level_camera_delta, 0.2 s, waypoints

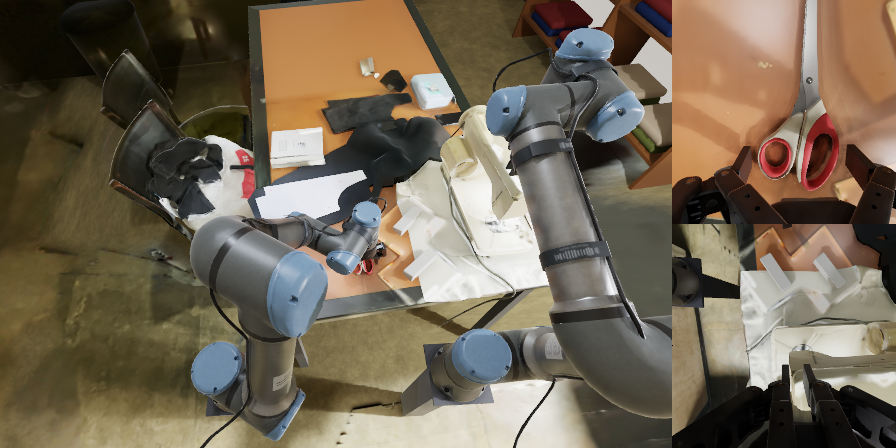R 418 654 578, -1 100 0, -11 0 99, 15. L 70 1070 523, 0 100 0, 95 -1 32, 88. Camera 1074, -1 84 54, 100 2 0

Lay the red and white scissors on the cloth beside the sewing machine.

R500500500500500500501 L500499500500499500470
